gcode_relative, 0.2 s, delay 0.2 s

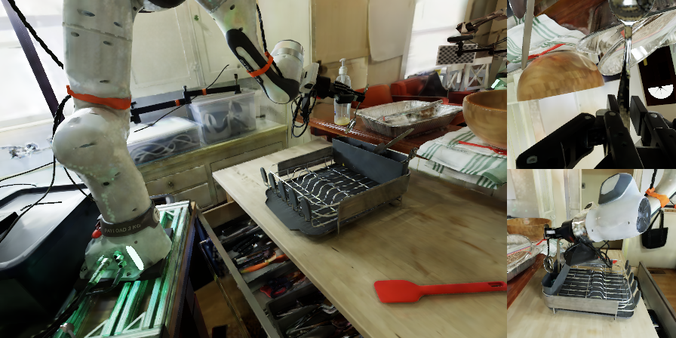R 714 271 318, 93 -16 -34, 25 94 25, 15. Camera 293 -541 503, 4 90 -43, 99 -10 -12

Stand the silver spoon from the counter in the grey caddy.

G91 G1 X-1.4 Y0.4 Z-21.9 A0.0 B0.0 C0.0 S0.1
